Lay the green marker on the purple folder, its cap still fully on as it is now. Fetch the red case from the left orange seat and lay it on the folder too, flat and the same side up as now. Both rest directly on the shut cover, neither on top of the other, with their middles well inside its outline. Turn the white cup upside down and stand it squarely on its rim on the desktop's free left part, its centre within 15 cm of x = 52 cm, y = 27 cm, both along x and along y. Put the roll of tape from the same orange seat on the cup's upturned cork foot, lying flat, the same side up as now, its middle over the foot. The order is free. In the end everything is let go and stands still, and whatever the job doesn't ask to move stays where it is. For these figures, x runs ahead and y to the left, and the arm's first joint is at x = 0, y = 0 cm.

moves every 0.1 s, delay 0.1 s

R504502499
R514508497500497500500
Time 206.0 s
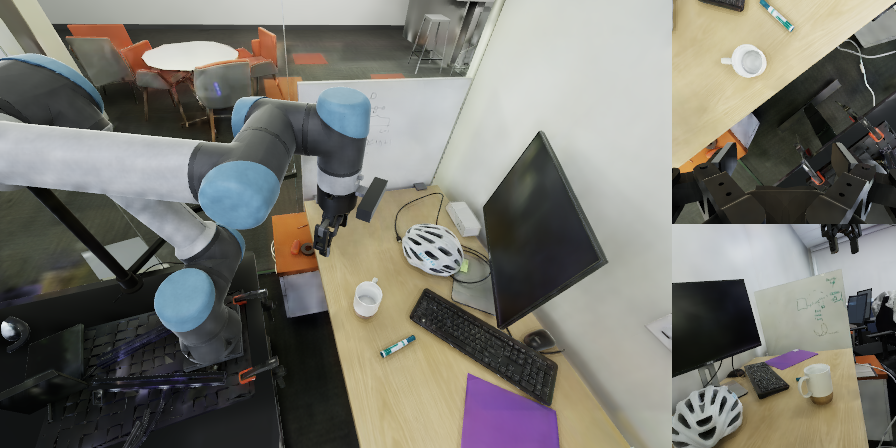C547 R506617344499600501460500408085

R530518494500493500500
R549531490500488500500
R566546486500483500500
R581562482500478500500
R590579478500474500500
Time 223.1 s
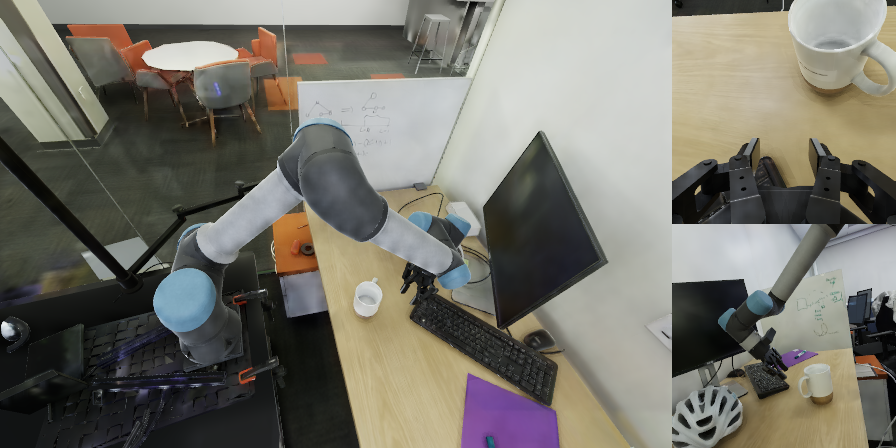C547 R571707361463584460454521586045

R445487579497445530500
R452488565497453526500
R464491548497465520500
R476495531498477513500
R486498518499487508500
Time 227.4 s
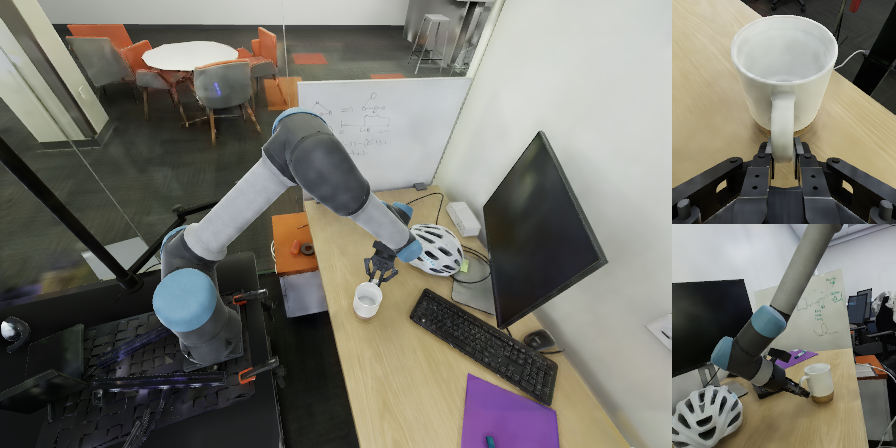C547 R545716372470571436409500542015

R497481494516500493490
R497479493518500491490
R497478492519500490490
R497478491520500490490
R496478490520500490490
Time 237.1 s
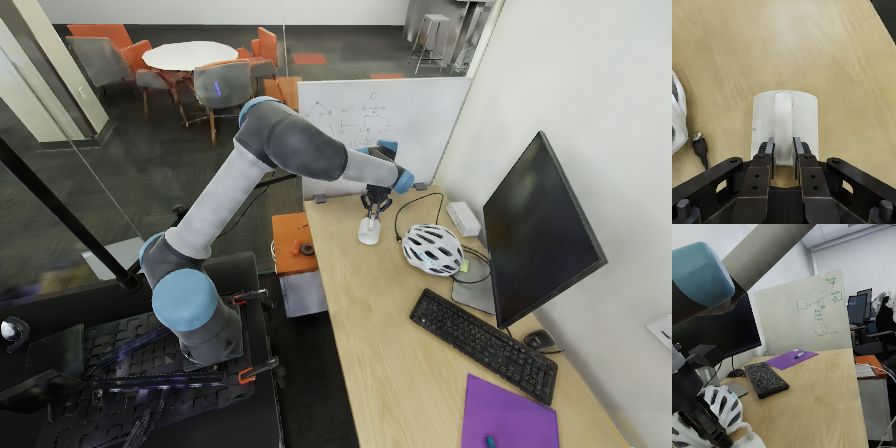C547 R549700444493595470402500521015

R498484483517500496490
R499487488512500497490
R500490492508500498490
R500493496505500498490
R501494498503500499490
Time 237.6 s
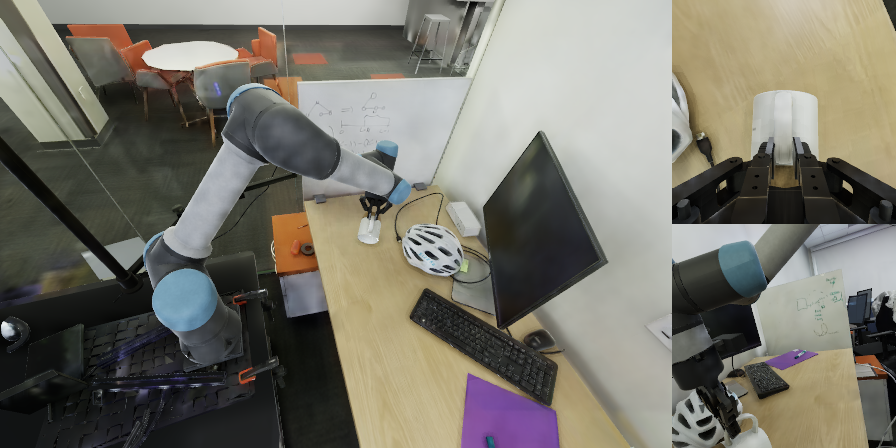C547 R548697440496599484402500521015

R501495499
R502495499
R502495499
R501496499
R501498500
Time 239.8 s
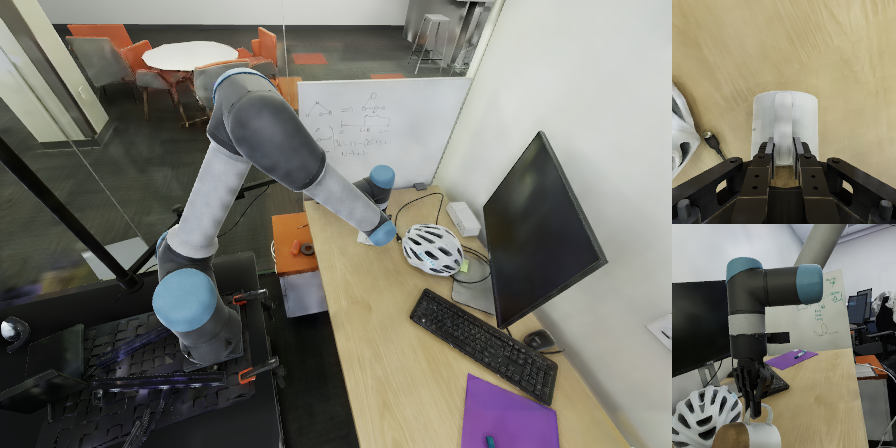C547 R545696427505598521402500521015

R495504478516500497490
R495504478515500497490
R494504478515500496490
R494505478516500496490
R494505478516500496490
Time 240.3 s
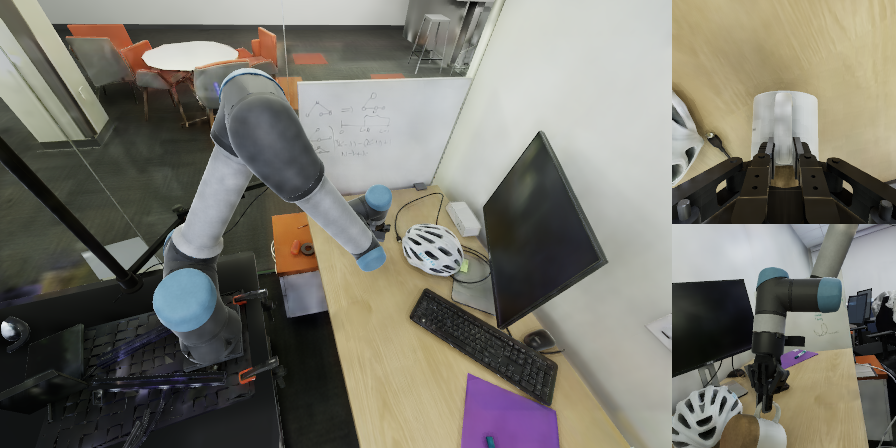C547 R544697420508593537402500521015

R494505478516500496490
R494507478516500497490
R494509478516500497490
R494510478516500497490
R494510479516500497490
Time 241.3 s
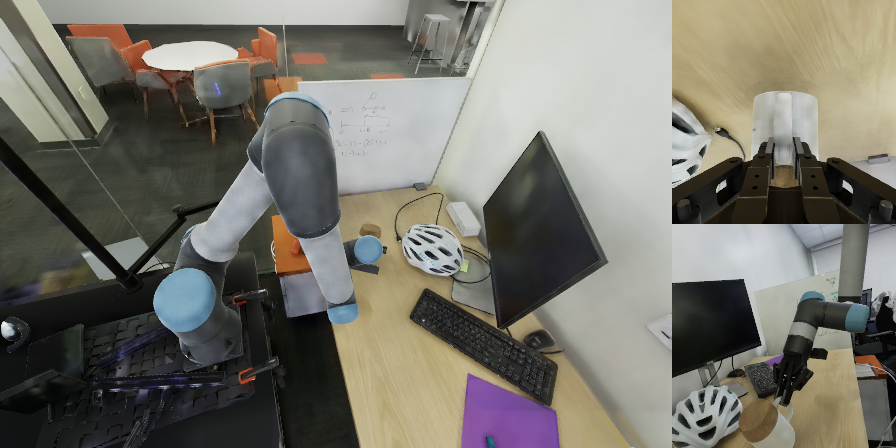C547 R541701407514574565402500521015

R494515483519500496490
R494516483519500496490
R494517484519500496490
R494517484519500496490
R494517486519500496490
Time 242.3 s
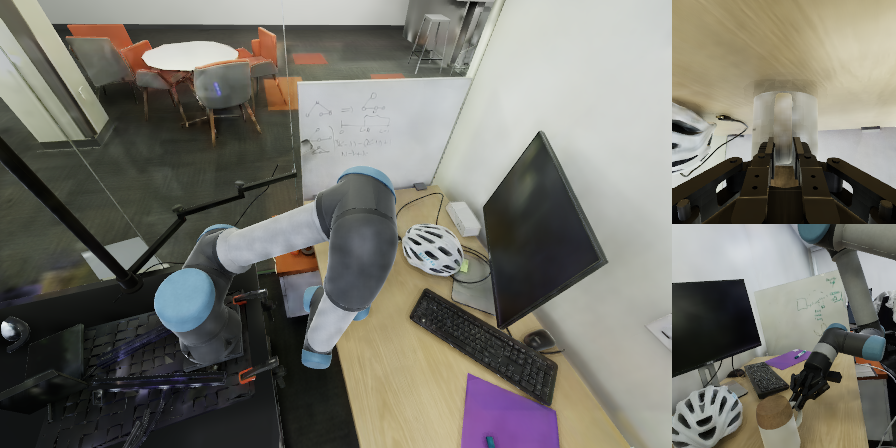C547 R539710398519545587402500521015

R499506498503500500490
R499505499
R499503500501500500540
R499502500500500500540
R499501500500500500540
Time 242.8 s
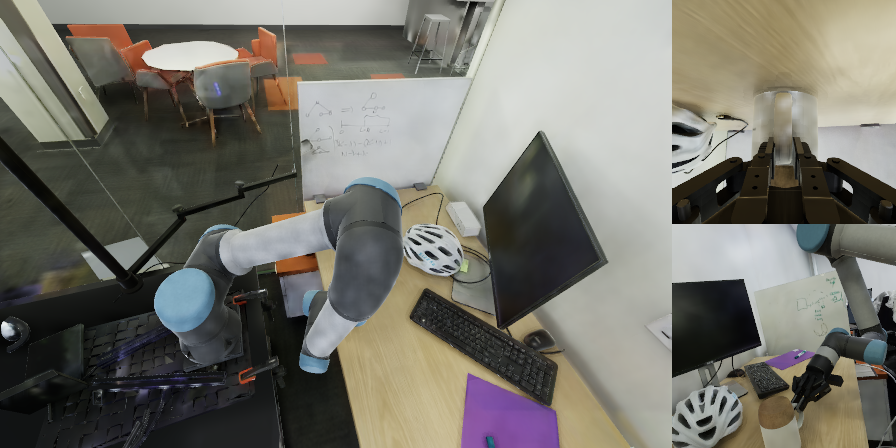C547 R539711398520541589402500522015

R499501500500500500540
R498498495496500501540
R497494491492500502540
R496491487488500503531
R496487486481500505530
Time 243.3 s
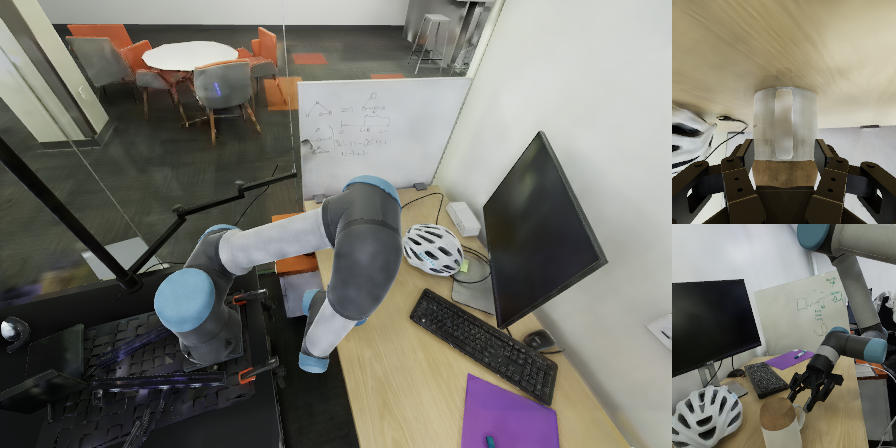C547 R539711397519544588402500521059

R496484486476500506521
R496481488472500506507
R496480490469500507500
R496478492469500507500
R497477494469500507500
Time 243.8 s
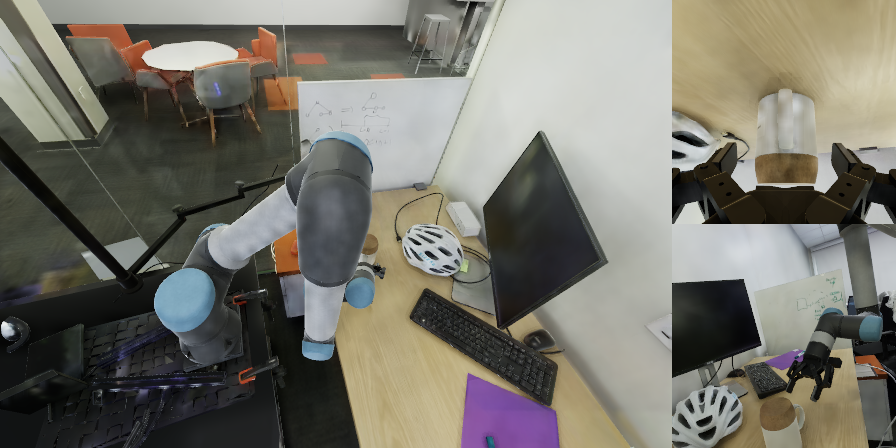C547 R538707393516565575402500522085

R497476496470500507500
R498475498470500506500
R498475500471500506500
R499475501471499506500
R499474502472499506500
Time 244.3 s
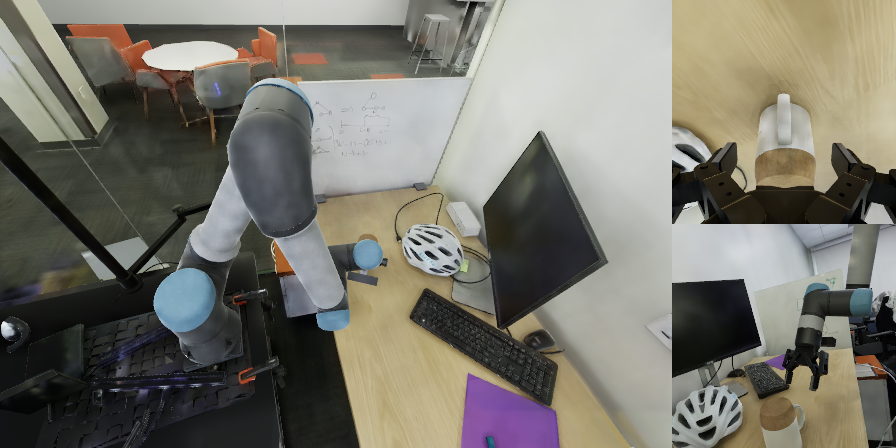C547 R538700392511585551402499522085

R500474503472500506500
R500474504472500506500
R500474505471500505500
R500479504477500504500
R500484503484500502500
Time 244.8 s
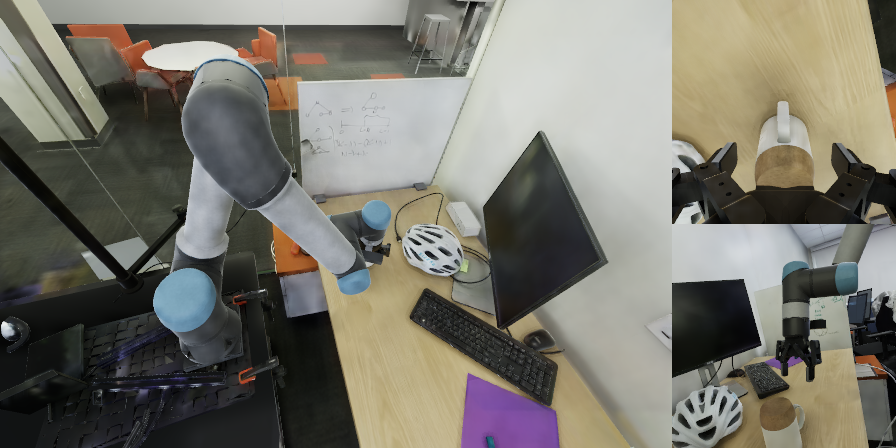C547 R538694393504597524402499522085

R500489502490500501500
R500493501495500500500
R500495501
R500497500
R500497500
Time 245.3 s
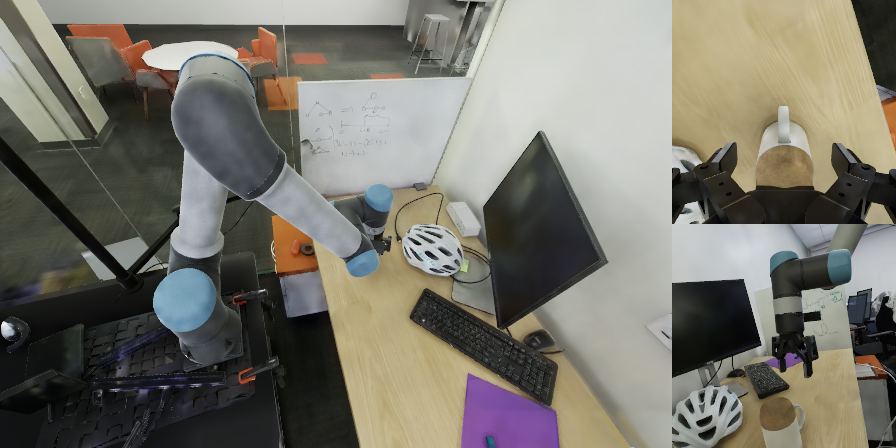C547 R538691393503599514402500522085

hold
hold
hold
hold
hold
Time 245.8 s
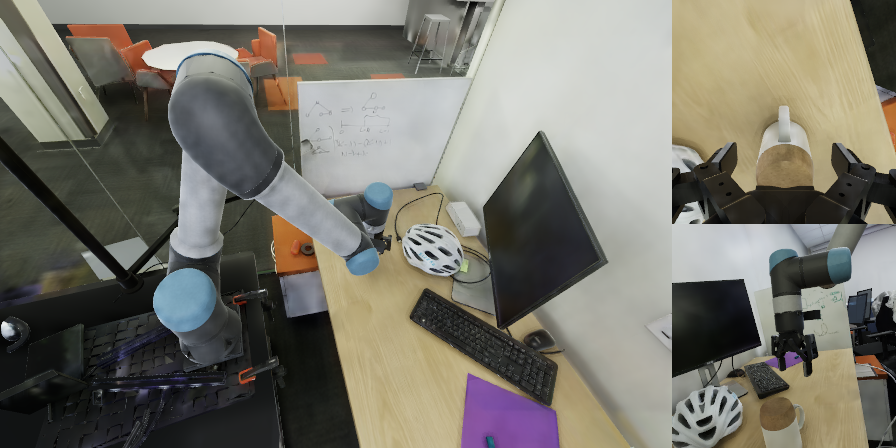C547 R538690393503599513402500521085

hold
R495504504500497500500
R481510513499489500500
R460520525497477499500
R433531538495464497500
R407540547493450496500
R384546549492439494500
R403538537493450496500
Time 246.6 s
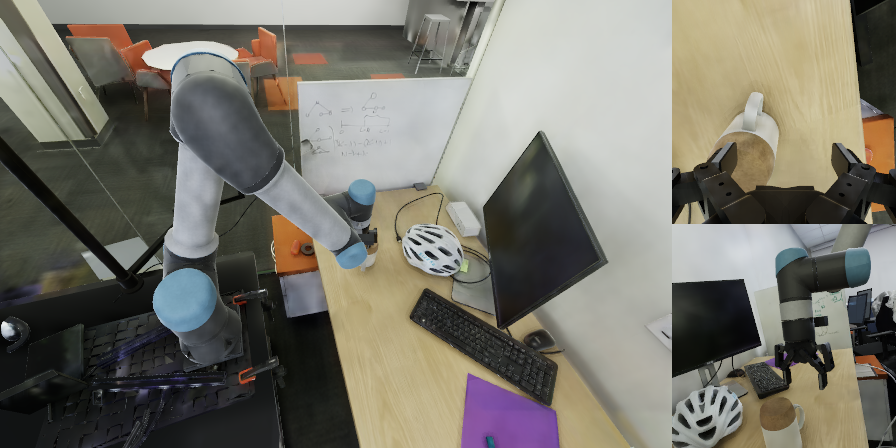C547 R524696402503599511400503494085

R392539532493445495500
R384538523492441495500
R373538516492436494500
R399530509493448496500
R400527501493449496500
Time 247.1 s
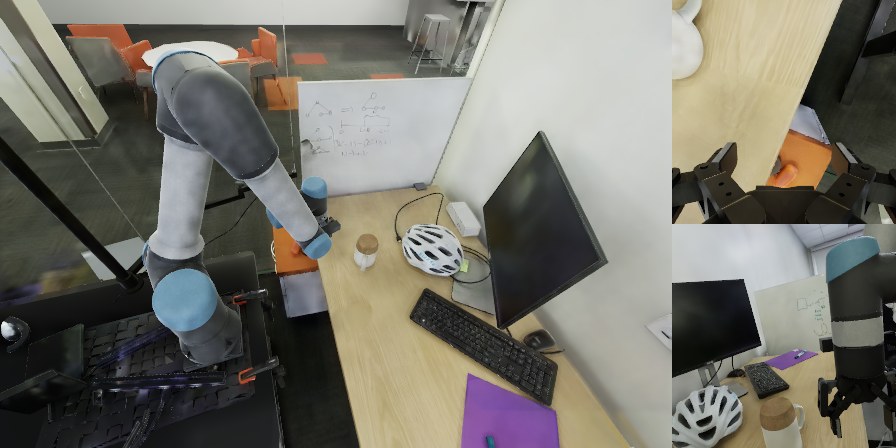C547 R491707412504600505422506438085

R409523494493452496500
R417520490494456496500
R433516489495464497500
R454511491497475498500
R472507493498485499500
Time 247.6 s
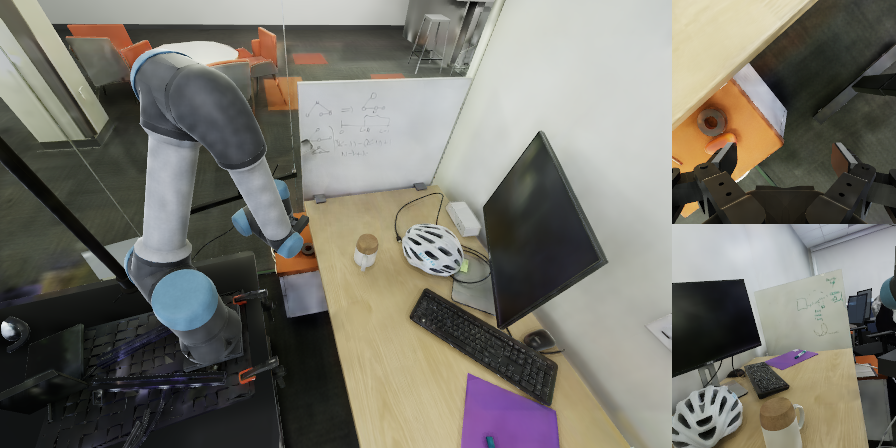C547 R465713412507600502459504409085

R485504495498492499500
R492503497499496500500
R496503497
R498502498
R499502498
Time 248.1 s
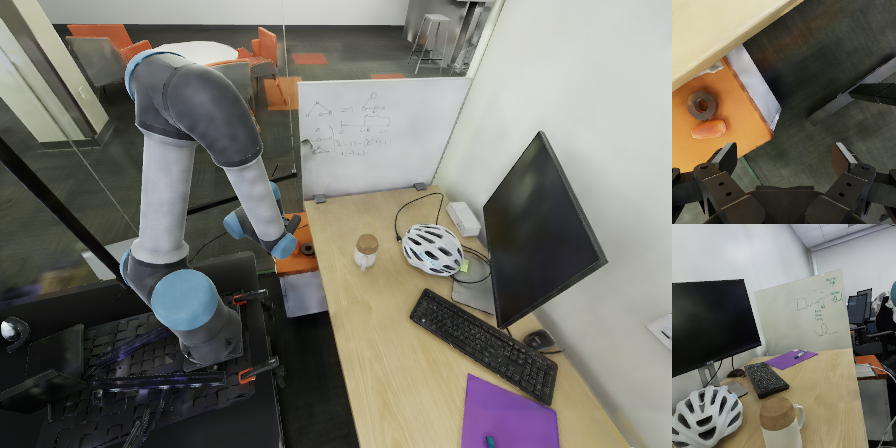C547 R460714411507600501468504405085

R499501499
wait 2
R503502503499500499500
R510508512499498496500
R520517527498494492500
R531528545498490488500
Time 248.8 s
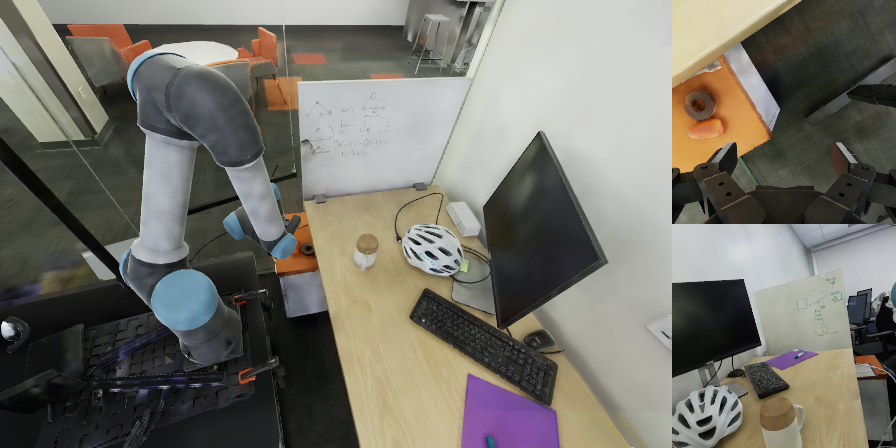C547 R460716411508600500469503405085

R540541562497486483500
R543555577497483479500
R542568587496482475500
R536579592496480473500
R527588591497480471500
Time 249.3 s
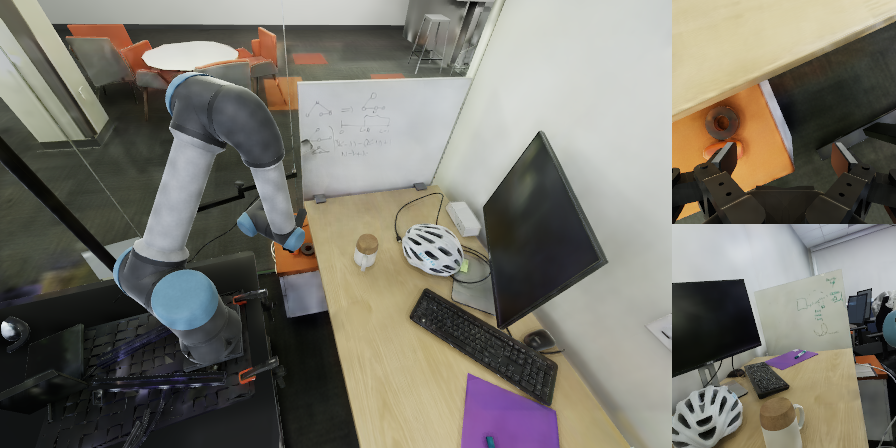C547 R471729429526597499484503401085

R516593585497481471500
R505594575498482472500
R496590562498484474500
R490581549499486477500
R488568535499489481500
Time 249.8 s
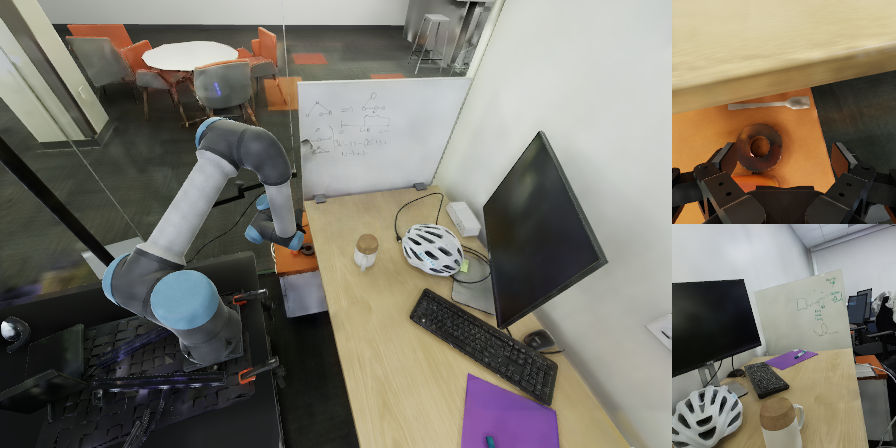C547 R476756453552585504505501400085

R489550524500492486500
R492532514500495491500
R495518508501497494500
R498509505501498497500
R499504503
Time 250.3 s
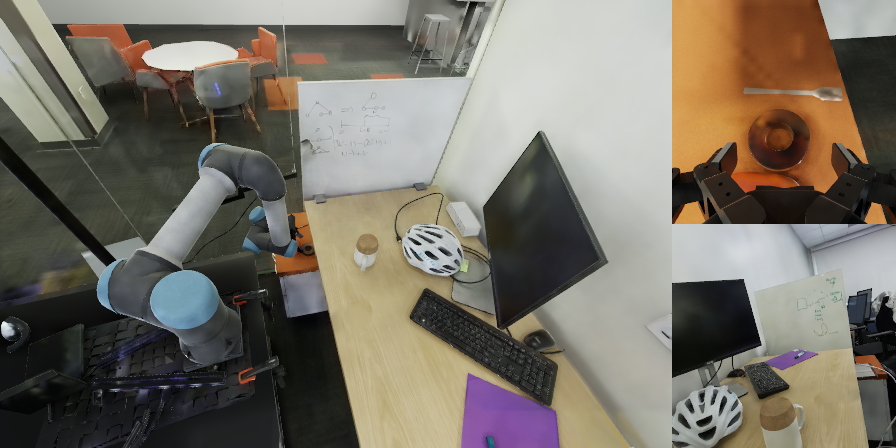C547 R473771460563577508513500401085

R500501503
R501500502
R501499502
hold
hold
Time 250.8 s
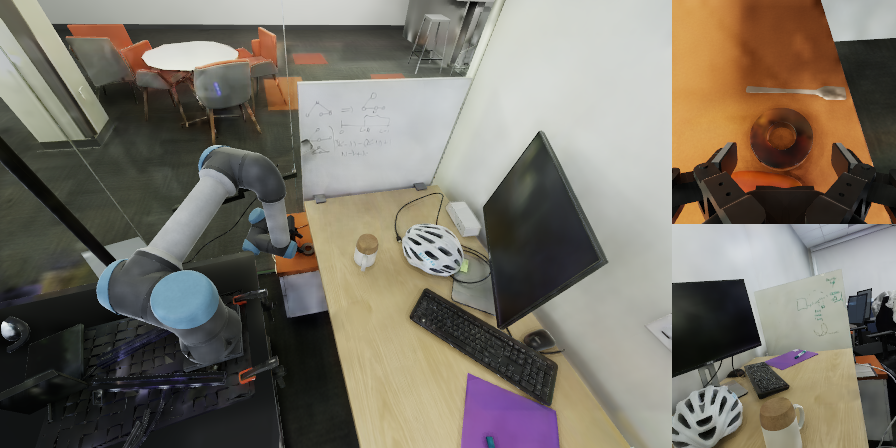C547 R473771461564577509514500401085

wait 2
R504504501
R507509502
R510514503
R512518503
R514519503
R515520503
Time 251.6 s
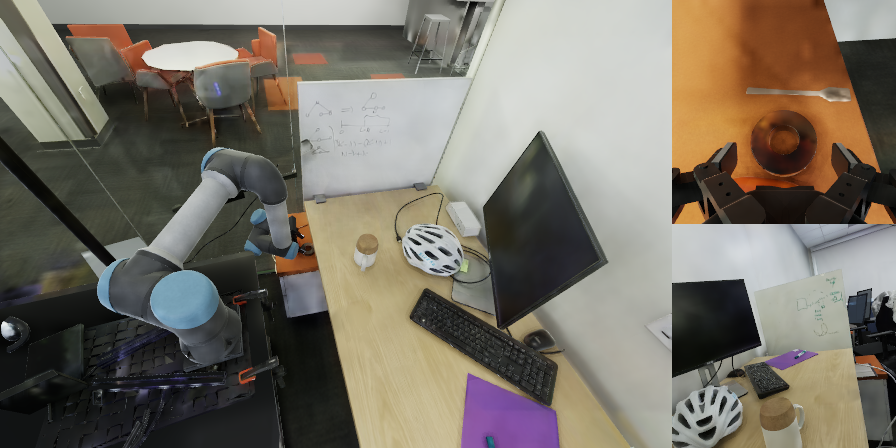C547 R475774462564576509514500401085

R515520502
R515519502
R512516501
R510514501
R509512501
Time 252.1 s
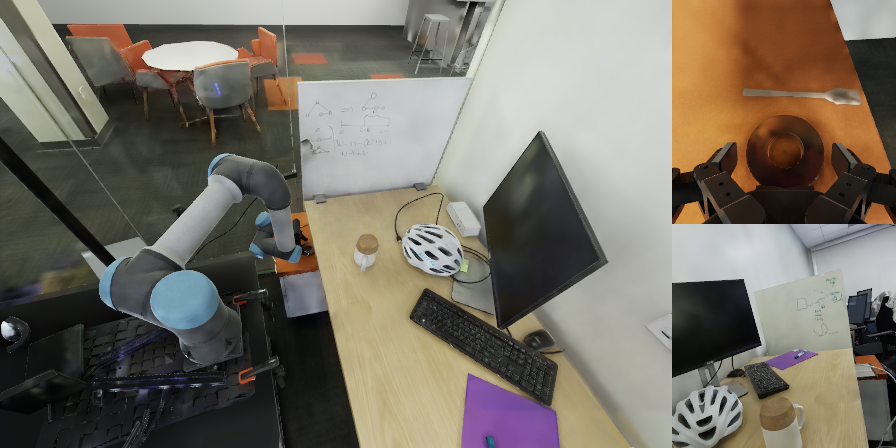C547 R479779462564576509514500401085

R507509500
R506507500
R504505500500501500460
R503504500500501500460
R501503499500500500460
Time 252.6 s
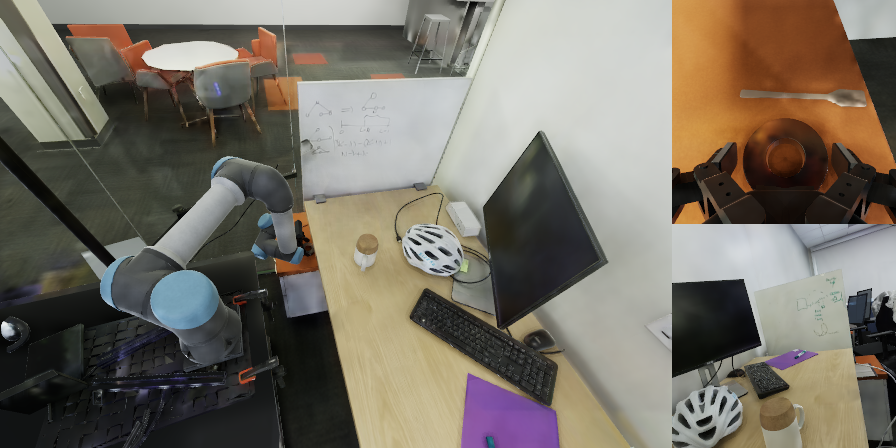C547 R481782463564576509514500401085

R501502499
R501500499499500500460
R500498499499500500460
R499493498499500500460
R498487498
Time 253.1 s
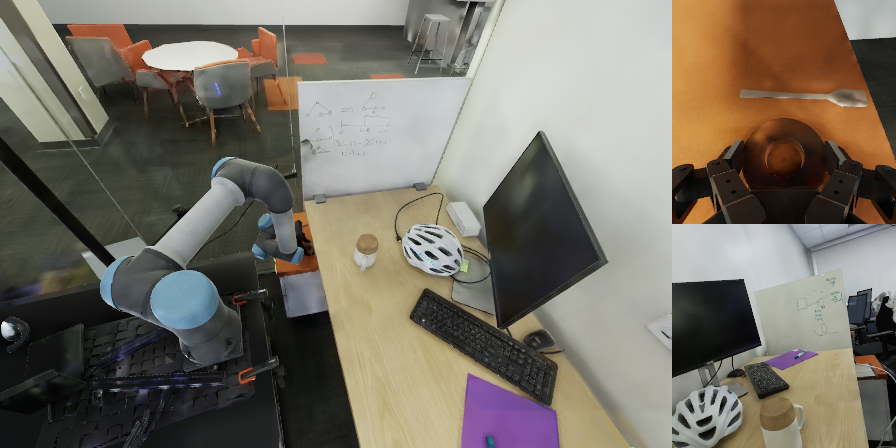C547 R481782463564576509514500401071

R496481498
R495477499
R494478499
R493479499
R494485500
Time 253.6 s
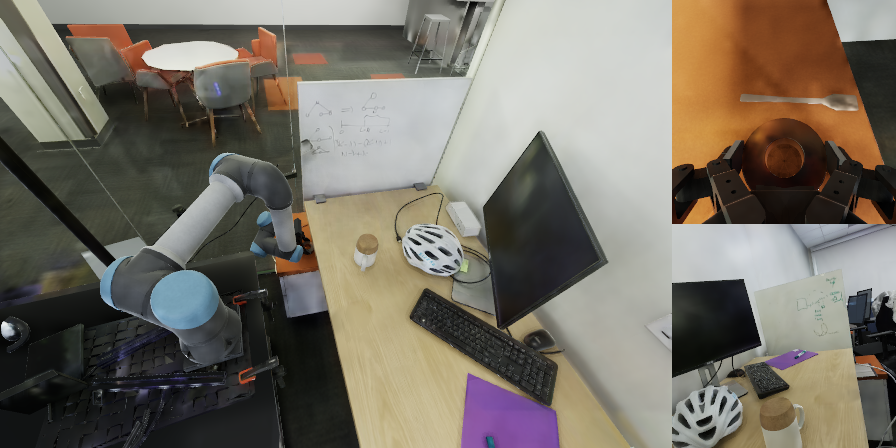C547 R480777462564576508514499401071

R495489500
R497493501
R498495501
R499496501
R499496501
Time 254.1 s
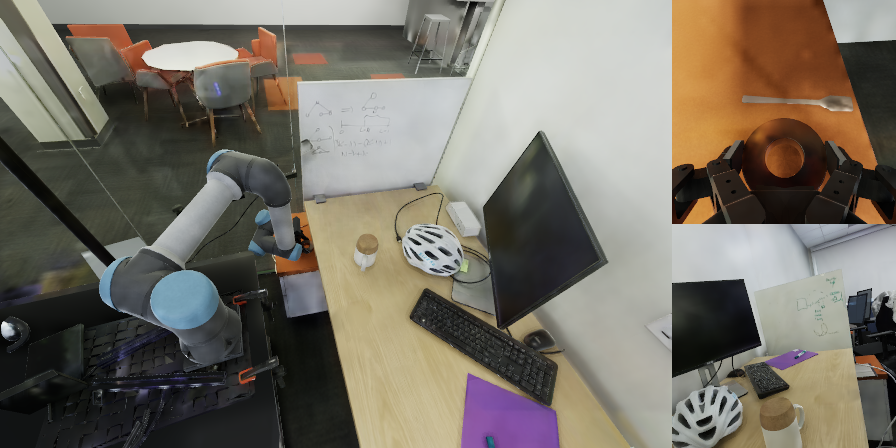C547 R479775462564576508514499401071

R499497501
R499498501
hold
hold
hold
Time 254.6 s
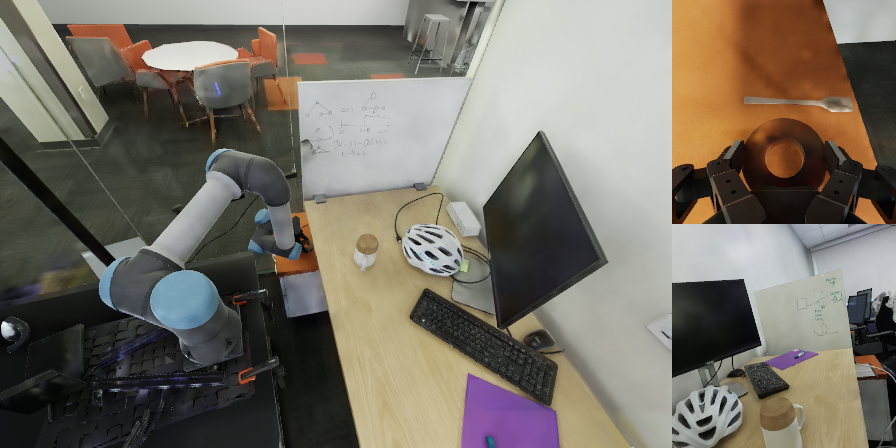C547 R479774462564576509514499401071

hold
R501495497500501501490
R501480489498502502490
R501459476495504504490
R499435458493506506490
R496416439490507508490
R491403420489509510490
R491423433491507508490
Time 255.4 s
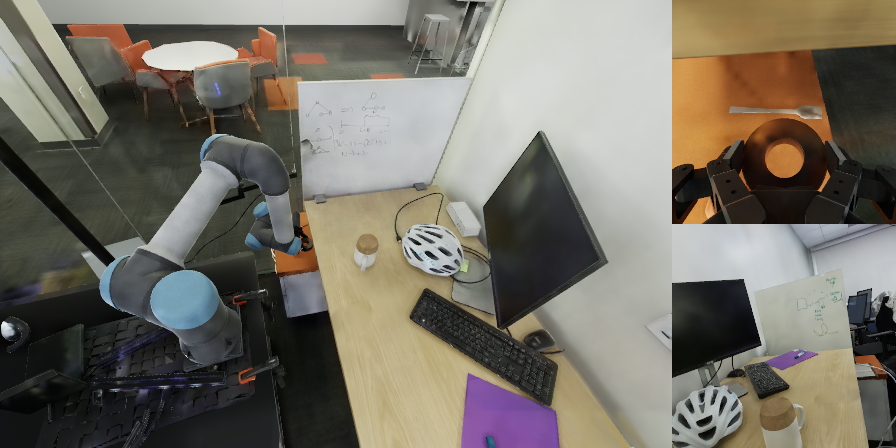C547 R478760453561579502510495401071

R486423423490508508490
R483428419491507508490
R480434418491507508490
R482447429493506506490
R487464449495504505490
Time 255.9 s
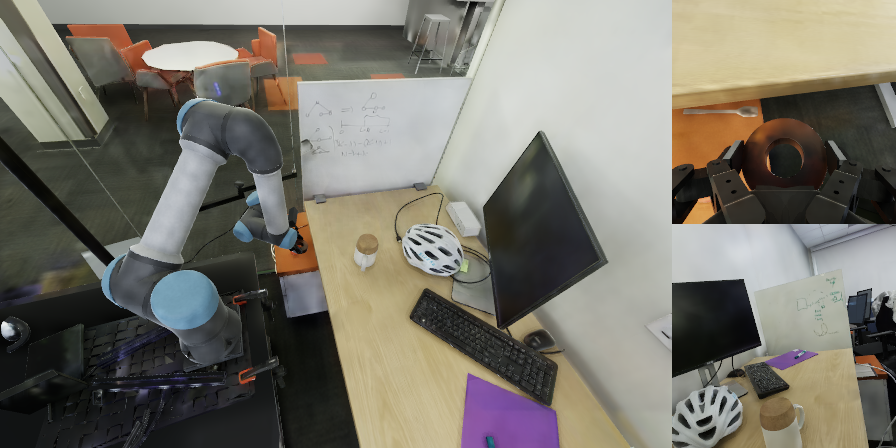C547 R474736430554584489503485401071

R492479469497503503490
R496490483
R498496492
R500499496
R500500498
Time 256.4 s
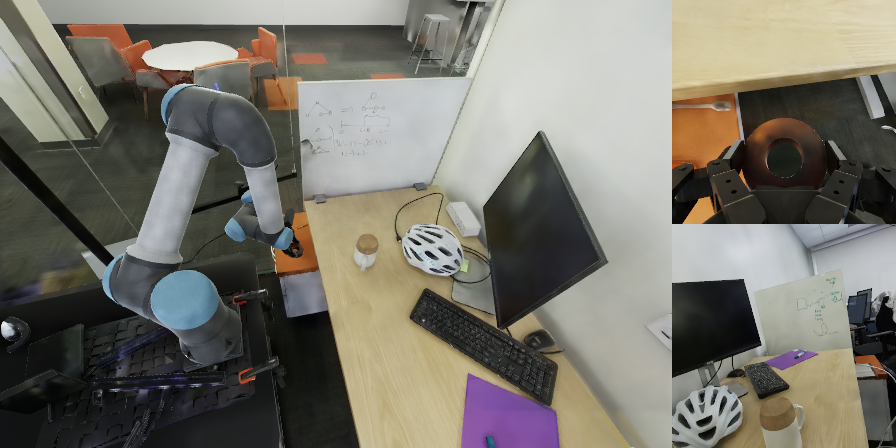C547 R471729421551585485501482402071

hold
hold
R513491503502503499490
R545467509505511498490
R586434510510520495490
R580438509509519495490
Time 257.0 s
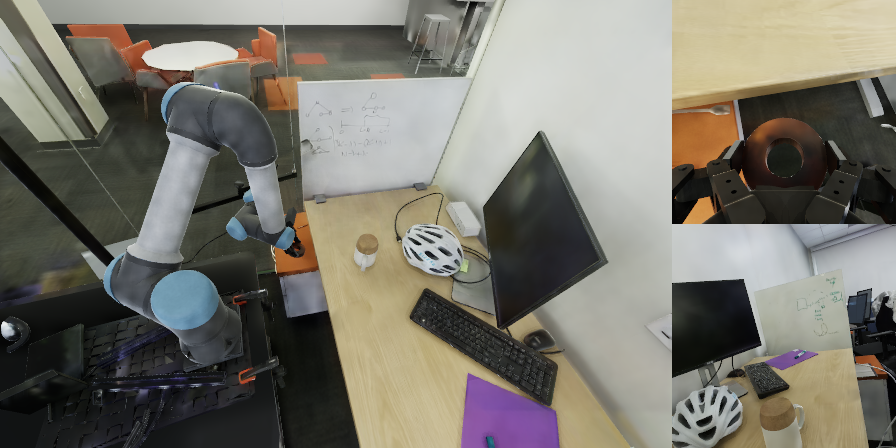C547 R475727421550585484497483402071

R605415502512525493490
R581433498509519495490
R591421489510522494490
R580429486509519494490
R560445488507514495490
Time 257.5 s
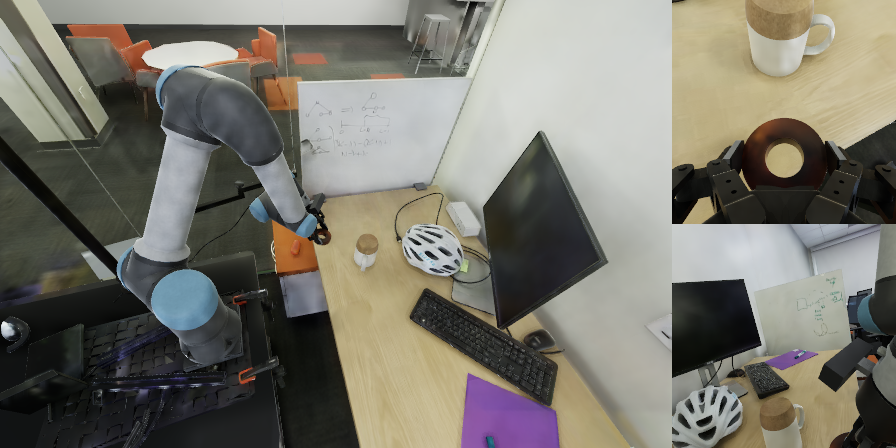C547 R502705421551584481474494404071

R540463491505509497490
R522479495503505498490
R511489498501502499490
R506495500
R503497501
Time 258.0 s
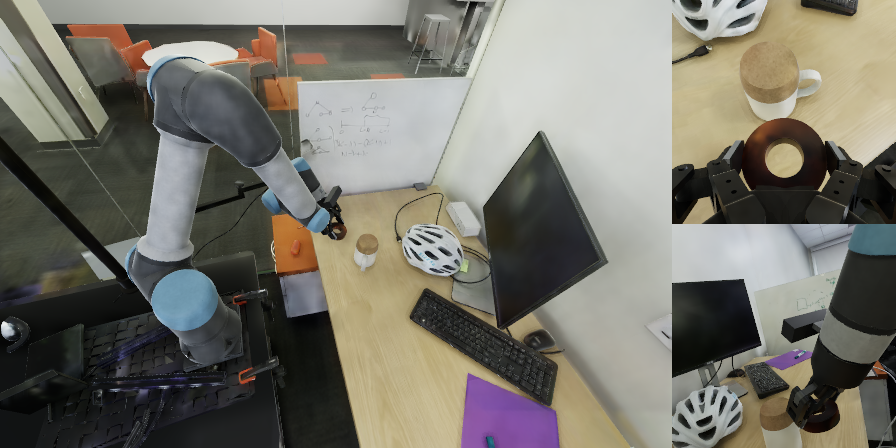C547 R514694418551583480465499406071

R502498502
R501499502
hold
hold
hold
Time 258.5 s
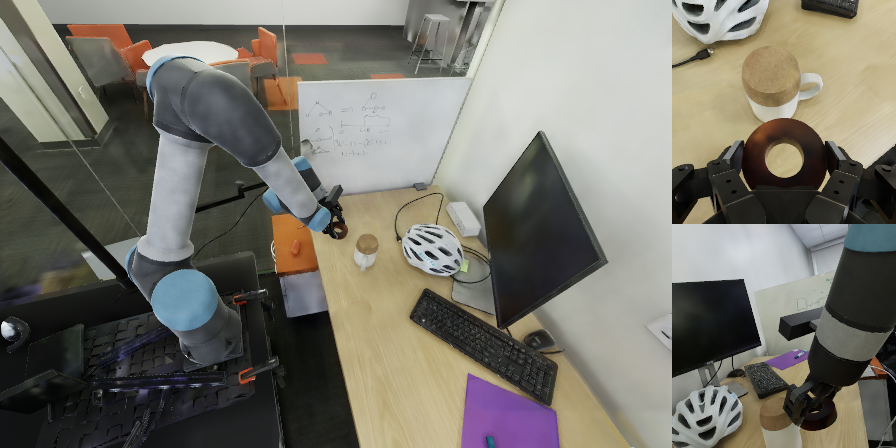C547 R515693418552583480465500406071

hold
R499501500
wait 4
R530500494499506497490
R588497481496517492490
R616495471495523489490
R604495473495521490490
R575496478497515493490
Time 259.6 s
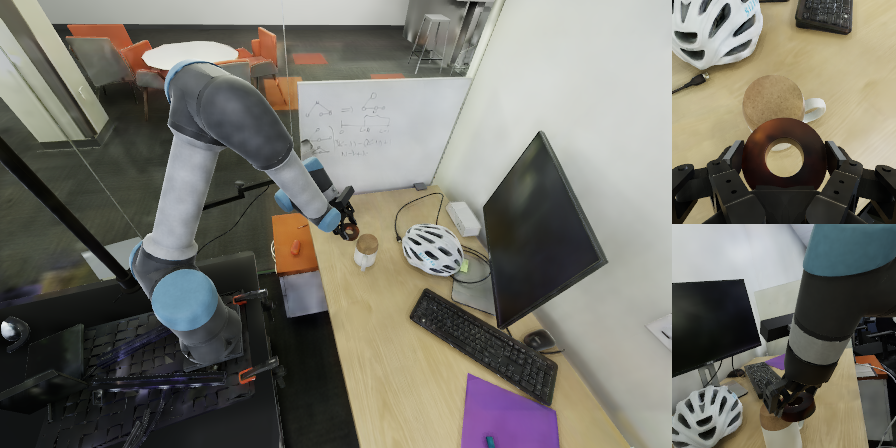C547 R529693416554580473456499410071

R543498485498509496490
R522499492499505498490
R511499495
R506499497
R503499498
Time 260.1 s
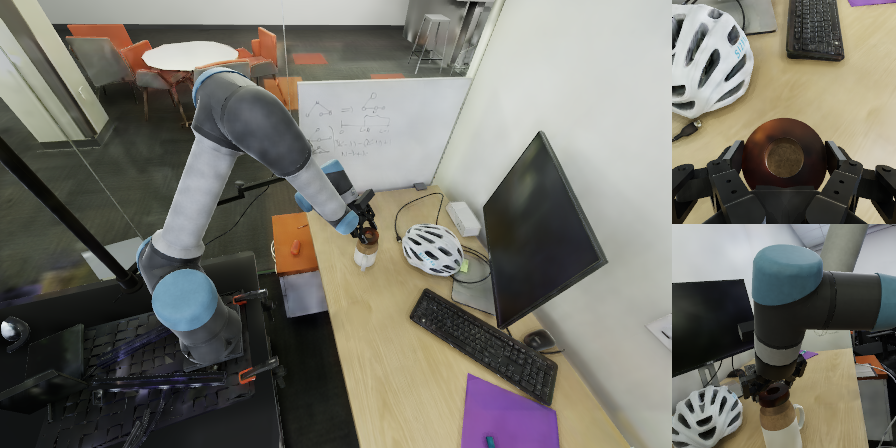C547 R543692412554577466447500415071

hold
hold
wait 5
R499506501
R499512501
R499515501
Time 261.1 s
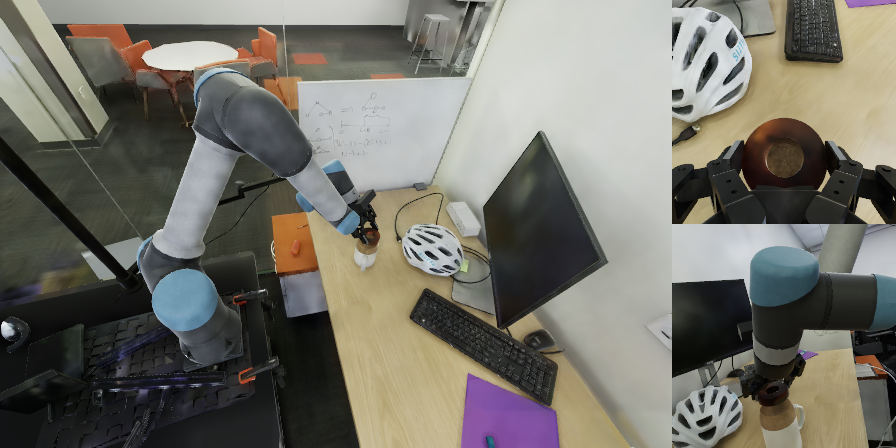C547 R544693411554577465446500416071

R499516501
R499515501
R499512501
R499510501
R500507500
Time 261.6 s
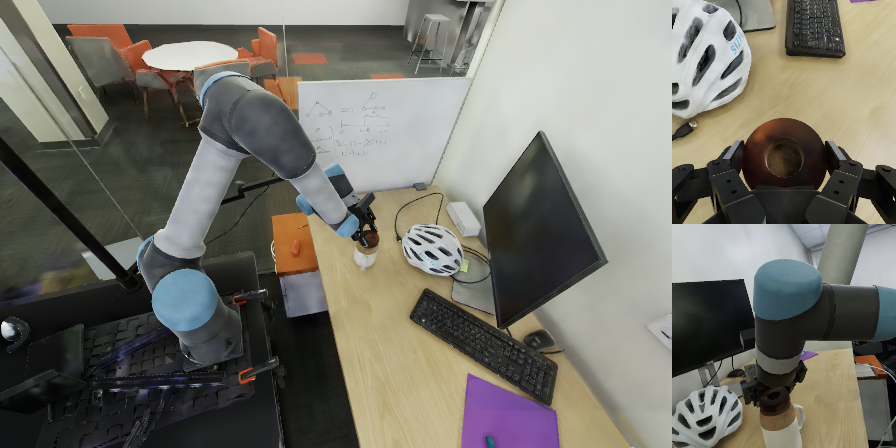C547 R544696411554577465446500416071

R500505500
R500504500500500500514
R500503501500500500514
R500502500500500500514
R500502500500500500514
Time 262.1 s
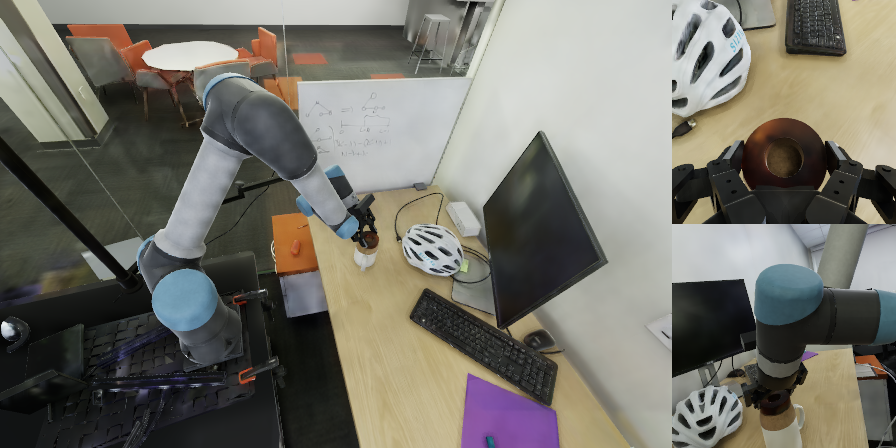C547 R544697411554577465446500416072

R500495500500500500511
R500489500
R500482500
R500478501
R500475501
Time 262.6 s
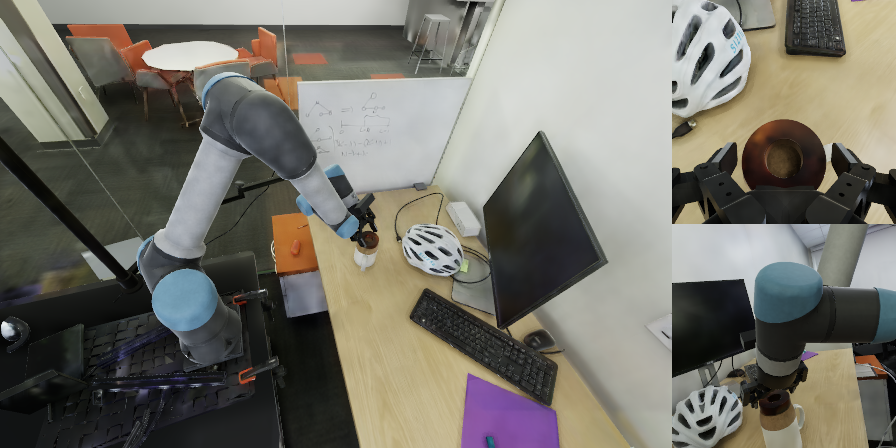C547 R544696411554577465446500416085

R500473500
R500472500
R500475500
R500481500
R500487500
